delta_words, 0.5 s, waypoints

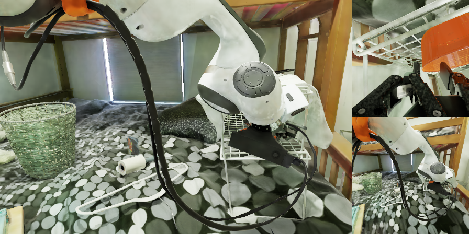R 278 254 620, 43 59 69, -78 -15 61, 34. Camera 492, -1 29 96, 100 5 0

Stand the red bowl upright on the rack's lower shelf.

R right 13 down 12 away 9 tipaway 1 cw 1 close 1
